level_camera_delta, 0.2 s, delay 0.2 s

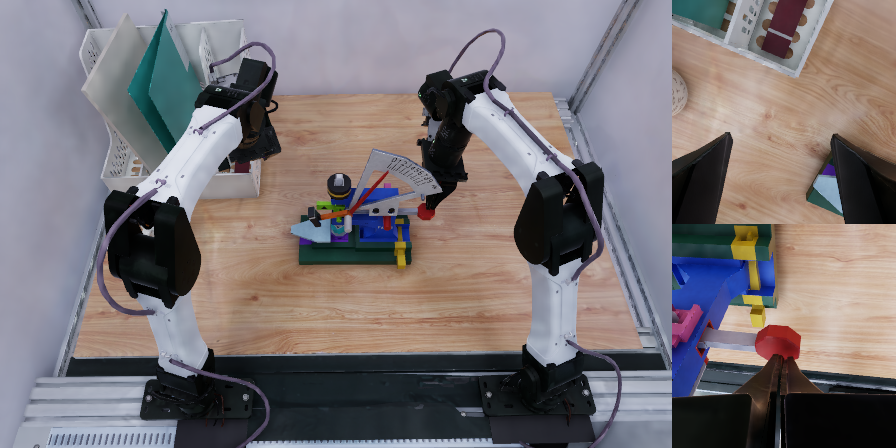R 178 774 538, -14 99 -1, 99 14 -1, 0. L -186 736 615, -27 81 51, 91 4 42, 68. Camera 920, -1 85 53, 100 1 0

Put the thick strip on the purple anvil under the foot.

R500500500 L482479470501455517501
